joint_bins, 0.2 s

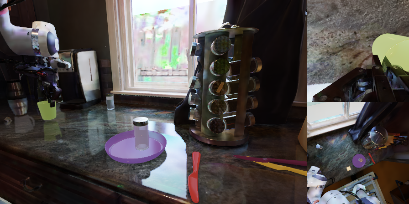R joints -5 19 41 -131 -14 150 48, 430 350 85, 1 13 -99, 4 99 13, 3. Camera -36 -393 252, 88 41 -23, 42 -91 -3

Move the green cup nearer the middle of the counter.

110 108 139 114 153 128 102 0
